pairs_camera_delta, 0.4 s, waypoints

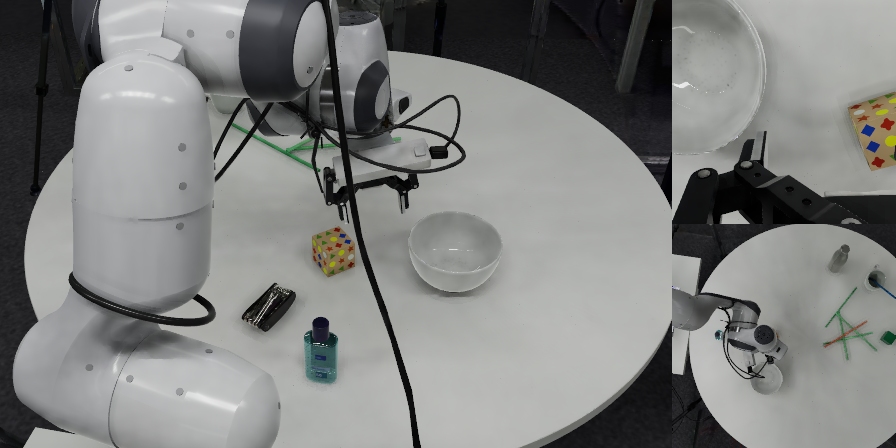R 63 -14 1250, 14 77 63, -98 20 -3, 88. Camera 910, 0 -77 -64

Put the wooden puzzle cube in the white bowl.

position x=-67 y=+3 z=+24 rotation rx=-1.0 ry=-23.0 rz=-8.9
